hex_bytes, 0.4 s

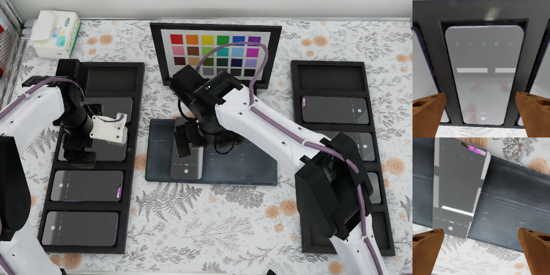R -9 794 348, -6 100 5, 97 5 24, 96. L -291 822 373, 0 100 4, -2 4 -100, 89. Camera 863, -2 91 42, 100 2 0

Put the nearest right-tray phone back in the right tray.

8A863B82B80A7F7A28026800800800800800800193
